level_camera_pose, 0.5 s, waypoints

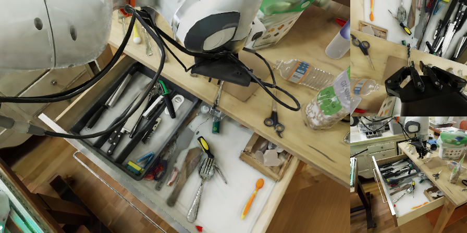R 120 557 413, 1 100 8, -95 -1 31, 20. Camera 850, 0 89 45, 100 0 0
R530639353501600508405499531020

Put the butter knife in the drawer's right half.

R535640349503600508406500535021
